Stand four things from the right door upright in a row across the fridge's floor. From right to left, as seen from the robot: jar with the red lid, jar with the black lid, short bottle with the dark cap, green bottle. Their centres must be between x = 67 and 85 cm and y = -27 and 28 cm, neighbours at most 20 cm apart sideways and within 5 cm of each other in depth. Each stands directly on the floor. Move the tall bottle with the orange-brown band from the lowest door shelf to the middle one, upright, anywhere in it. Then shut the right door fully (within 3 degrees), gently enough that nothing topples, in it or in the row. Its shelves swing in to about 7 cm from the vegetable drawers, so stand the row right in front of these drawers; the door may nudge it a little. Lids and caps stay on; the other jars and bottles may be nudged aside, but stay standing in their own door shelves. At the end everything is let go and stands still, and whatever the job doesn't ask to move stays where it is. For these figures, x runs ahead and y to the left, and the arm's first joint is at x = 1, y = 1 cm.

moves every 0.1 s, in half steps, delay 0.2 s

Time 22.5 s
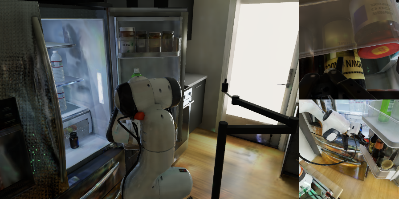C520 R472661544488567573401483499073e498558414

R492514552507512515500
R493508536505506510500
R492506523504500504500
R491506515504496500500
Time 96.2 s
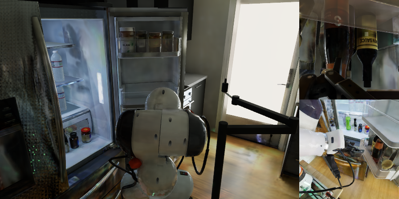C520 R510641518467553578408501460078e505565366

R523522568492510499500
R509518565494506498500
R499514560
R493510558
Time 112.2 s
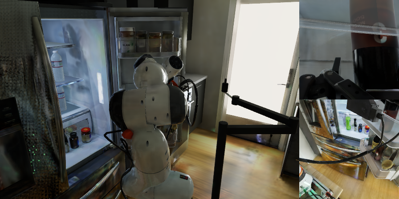C520 R506590554475553581405500470080e498558388

R500502496
R500502496
hold
hold
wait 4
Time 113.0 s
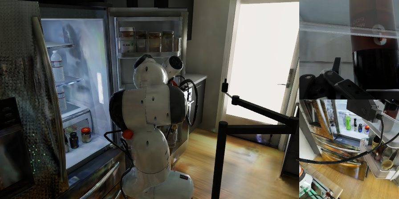C520 R506591554475553581405500470080e498558388

hold
hold
hold
hold
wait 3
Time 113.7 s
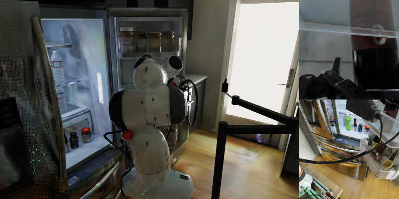C520 R506590553475553581404500471080e497558387

R503486482
R511474463
R523462440498498500495
R532456422496496500495
R528466430494496500500
R548488452488496497461
R566510473482494497461
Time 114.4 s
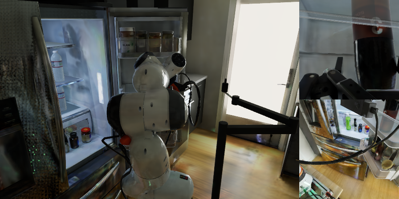C520 R509584547475552582404501470075e497559382

R581524492478492494465
R583536517476492494460
R577546540477490492460
R557540545481490492468
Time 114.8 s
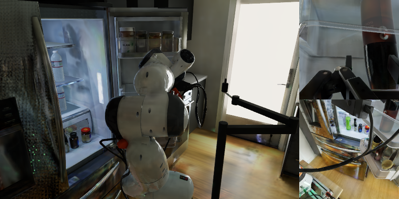C520 R518585541475557578405500469048e497560379

R536546553483490493471
R520548556483492493480
R510548553485492493485
R504548552485494493494
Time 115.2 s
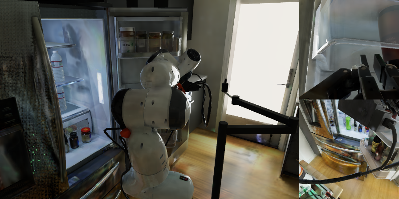C520 R525592546475564573405499468010e499558387

R502532528488496495500
R501516508492500497500
R500502478494504498500
R496496455496508498500
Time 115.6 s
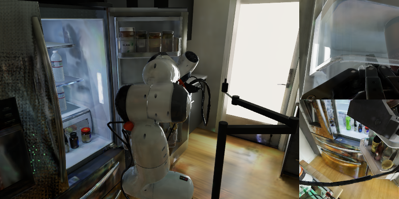C520 R525599550475568569406500466000e501557393

R484498428496510498500
R475500408496514498500
R480502420496512498500
R475508412496512496500
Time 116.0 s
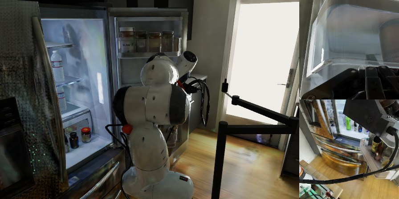C520 R523598546477569569405499469000e499558390

R474522404494514496500
R500500500500500500500
R500500500500500500500
R507504509
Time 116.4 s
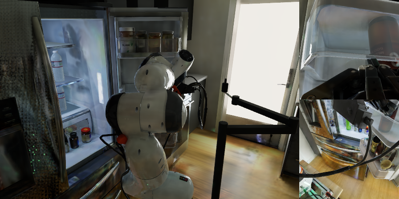C520 R519594540479567572404499473000e496559382

R507506511
R505504510
R505504510
R505504510
R503504508
R502500506
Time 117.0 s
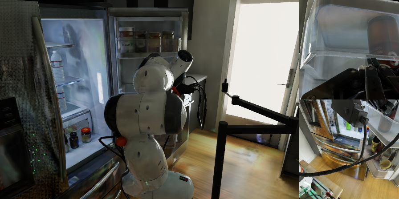C520 R519594540480567572404499473000e496560381

hold
R498496500
R496494498
R496494496
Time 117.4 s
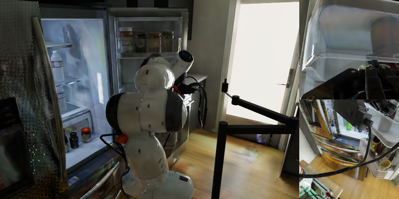C520 R520595541479567571404499473000e496559382

R496496496
R498498496
hold
hold
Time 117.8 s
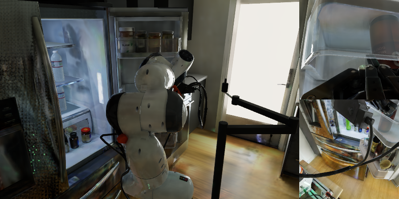C520 R520594541479567571404499472000e496559383

hold
R509494517498498500500
R519488534496494498500
R521488536496494498500
R527502544496496498500
R527516544494496498500
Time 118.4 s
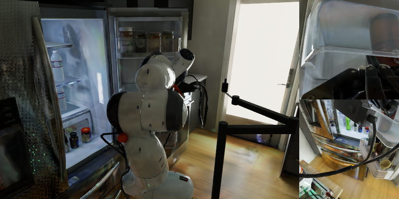C520 R520593542478567571404499470000e497559384

R523522542494496498500
R519520536494496498500
R516518529
R512516523
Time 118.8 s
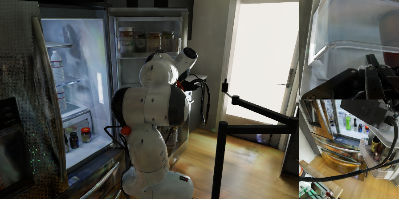C520 R523594547476569569405499468000e499558390

R511516519
R509518517
R509518519498500498500
R509516519
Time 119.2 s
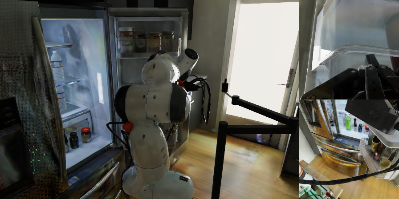C520 R525597549476570568405499467000e500557393

R509512517
R507506515
R507502513
R505500512
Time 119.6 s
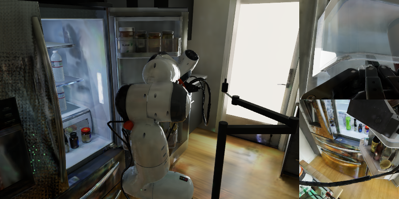C520 R525599550475570567406499467000e501557394

R505502510
R505502510
R505502508
R504500506
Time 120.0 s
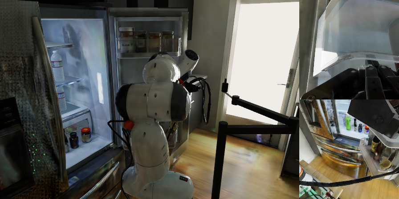C520 R526599550475570567406499467000e501557395

R504500504
hold
hold
hold
